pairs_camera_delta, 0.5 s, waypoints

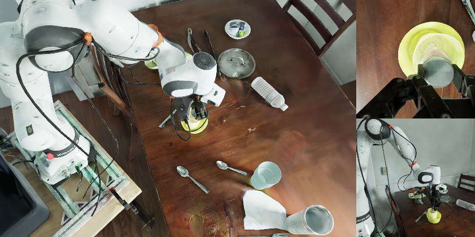R 74 -22 1101, -2 44 90, -33 -85 41, 42. Camera 1088, 0 -44 -90

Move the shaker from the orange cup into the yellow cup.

position x=-3 y=+3 z=+4 rotation rx=+0.0 ry=+0.4 rz=-0.3 grip=+23
